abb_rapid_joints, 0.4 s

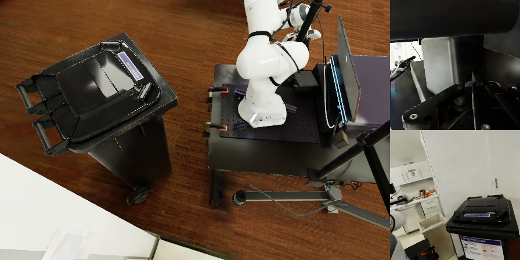R joints -74 64 -45 -108 9 95 50, -260 -259 27, 1 92 -40, -2 -40 -92, 0. Camera 229 645 1049, 3 -46 -89, -100 -6 -1
MoveAbsJ [-73.6,63.6,-44.8,-107.5,9.3,95.2,50.2], vmax, fine, tool0;
g_MoveTo 0.0;

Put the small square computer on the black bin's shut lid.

MoveAbsJ [-72.1,61.3,-46.4,-114.1,6.6,97.0,48.0], vmax, fine, tool0;
g_MoveTo 0.4;
